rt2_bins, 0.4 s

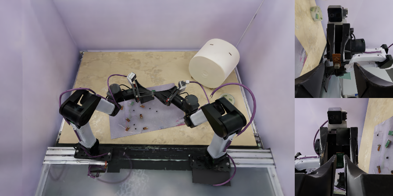R 303 -13 170, 57 82 7, 13 0 -99, 12. L 290 13 173, 34 -94 4, -14 -1 99, 53. Camera -139 -23 915, 48 7 -87, 8 -100 -3

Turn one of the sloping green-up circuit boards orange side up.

0 128 128 130 128 127 128 255 128 128 128 129 128 128 98
